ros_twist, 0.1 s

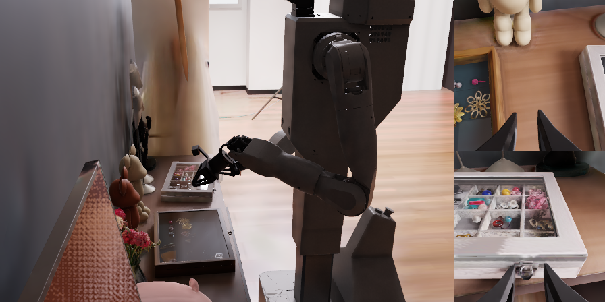R 349 -344 26, 94 -15 -29, -15 -99 0, 26. L 472 30 132, 73 -11 -67, -15 -99 0, 19. Camera 541 1799 900, -10 -93 -34, -99 10 0

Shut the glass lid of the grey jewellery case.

right_twist: {linear: {x: -0.102, y: 0.024, z: 0.070}, angular: {x: 0.02, y: -0.01, z: 0.02}}
right_gripper: {position: 0.054}
left_twist: {linear: {x: 0.000, y: 0.000, z: 0.000}, angular: {x: 0.00, y: 0.00, z: 0.00}}
left_gripper: {position: 0.019}
